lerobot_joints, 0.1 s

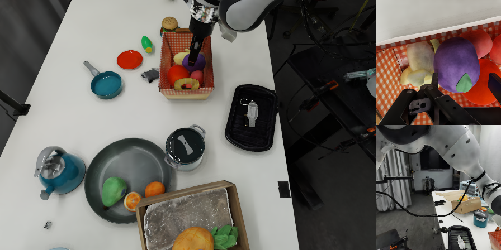R joints -25 34 -9 -104 15 148 -7, 583 -377 98, 17 -6 -98, 59 81 6, 68. Camera 838 122 677, -19 -41 -89, -90 43 0
{"j1.pos": -24.8, "j2.pos": 34.3, "j3.pos": -9.1, "j4.pos": -104.2, "j5.pos": 14.8, "j6.pos": 148.1, "j7.pos": -6.8, "grip.pos": 77}

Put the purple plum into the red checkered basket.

{"j1.pos": -24.5, "j2.pos": 34.0, "j3.pos": -9.4, "j4.pos": -104.4, "j5.pos": 14.5, "j6.pos": 147.6, "j7.pos": -6.4, "grip.pos": 77}
